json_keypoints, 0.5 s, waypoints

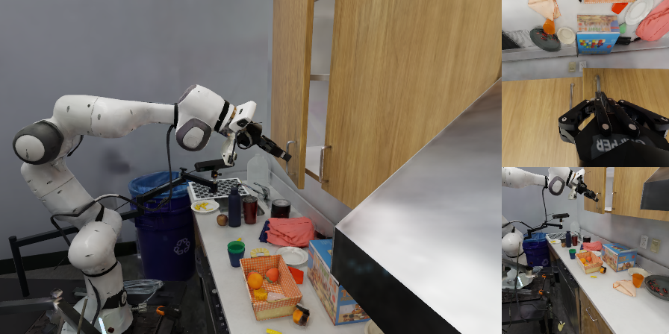R 584 48 595, 81 19 -55, -22 98 2, 9. Camera 487 -865 841, -1 96 -29, 100 1 0
{"arm": {"points": [487.0, 25.2, 660.7, 587.6, 34.2, 594.3, 581.3, 62.3, 594.8]}}

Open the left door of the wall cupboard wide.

{"arm": {"points": [304.2, 79.8, 661.5, 402.9, 71.2, 592.9, 402.5, 91.6, 592.8]}}
